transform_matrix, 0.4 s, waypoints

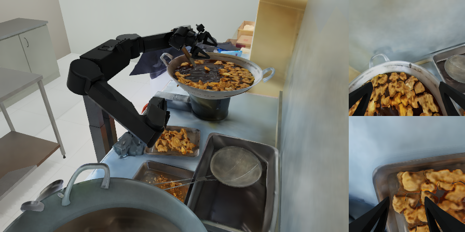R 234 64 67, -2 18 -98, 100 8 -1, 53. L 458 202 481, 94 0 -35, -12 -94 -31, 99. Camera 698 -1001 924, -28 78 -56, 94 34 0
right matrix: -0.077 0.997 -0.024 0.234 0.981 0.080 0.178 0.064 0.179 -0.009 -0.984 0.067; gripper: 0.053
left matrix: 0.328 -0.120 0.937 0.458 -0.336 -0.942 -0.003 0.202 0.883 -0.314 -0.350 0.481; gripper: 0.099

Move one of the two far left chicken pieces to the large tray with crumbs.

right matrix: -0.087 0.996 -0.019 0.233 0.981 0.089 0.171 0.069 0.172 -0.003 -0.985 0.058; gripper: 0.055
